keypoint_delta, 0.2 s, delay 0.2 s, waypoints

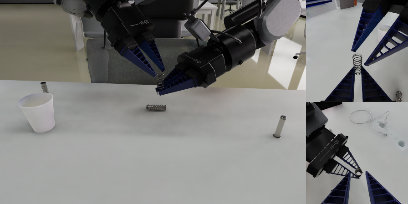R 9 163 431, 64 66 -40, -53 0 -85, 35. L 17 208 427, -87 33 -37, -39 0 92, 15. Camera 334, 0 49 87, 100 0 0

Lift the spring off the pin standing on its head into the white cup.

R506509495480504473517504531 L500500500506500486494500514
